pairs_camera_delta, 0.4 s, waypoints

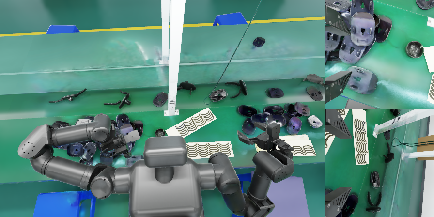R 441 98 1038, -36 -36 86, 90 -38 21, 108. L -209 218 1111, 2 22 98, 37 90 -21, 80. Camera 1226, -1 -46 -89

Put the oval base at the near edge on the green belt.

L: position x=+48 y=+64 z=+14 rotation rx=-17.3 ry=-11.5 rz=+22.4 grip=+1
